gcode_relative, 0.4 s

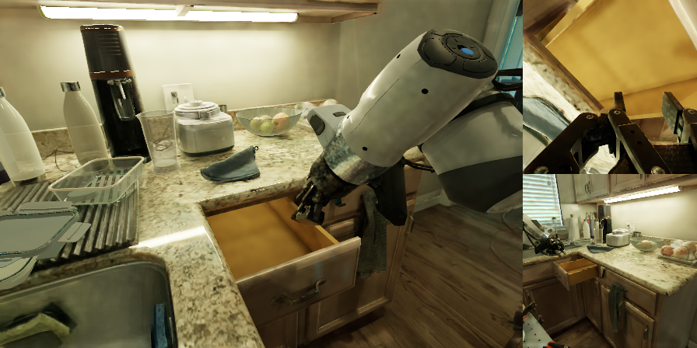R 470 390 46, 63 -3 -78, -51 74 -44, 40. Camera 149 697 312, 76 -51 -40, -57 -82 -4

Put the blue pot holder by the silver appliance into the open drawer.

G91 G1 X47.2 Y-15.6 Z12.2 A6.5 B2.8 C-7.4 S39.6
